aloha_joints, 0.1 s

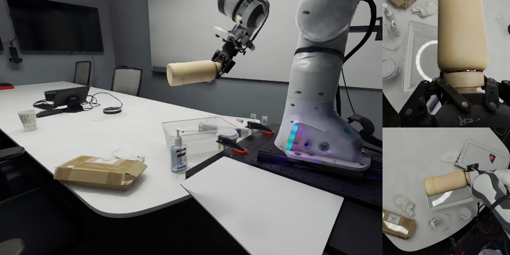R joints 8 -8 -40 -148 51 150 36, 447 -203 343, 48 27 -84, 83 -44 34, 68. Camera -113 623 431, 61 -72 -33, -76 -64 0
[0.132, -0.147, -0.691, -2.589, 0.887, 2.622, 0.628, 0.77]

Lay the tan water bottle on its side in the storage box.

[0.141, -0.152, -0.700, -2.585, 0.899, 2.621, 0.630, 0.32]
